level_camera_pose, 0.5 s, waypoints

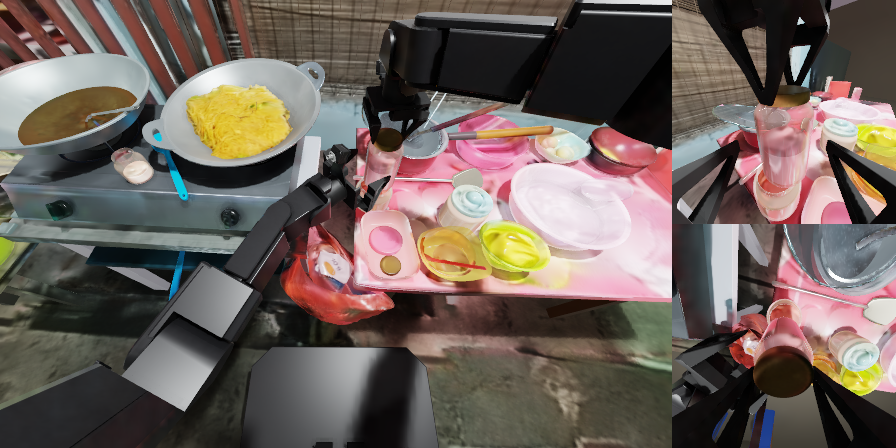R 113 358 423, 0 100 0, 98 0 18, 62. L 79 416 394, 77 0 64, 64 -1 -77, 100. Base. Camera 491, 1 86 51, 100 -1 0
R528589356500600500598500518062 L520604348577500564564499423100 B500500500

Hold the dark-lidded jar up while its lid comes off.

R529589356500600501598499518040 L527604353577500564564500423059
